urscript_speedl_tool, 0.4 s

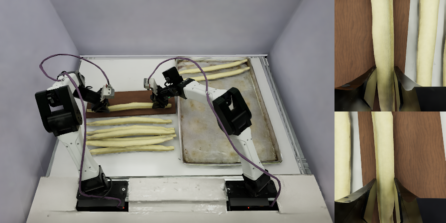R -66 816 511, -80 60 0, 2 1 100, 28. L -290 820 490, 68 73 8, 14 -3 -99, 27. Camera 859, 1 87 50, 100 -1 0

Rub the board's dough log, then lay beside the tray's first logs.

speedl(in_tool([0.002, 0.001, -0.001, 0.00, 0.00, 0.00]), a=5) # right
rq_move(219) # right
speedl(in_tool([0.000, 0.000, 0.000, 0.00, 0.00, 0.00]), a=5) # left
rq_move(218) # left
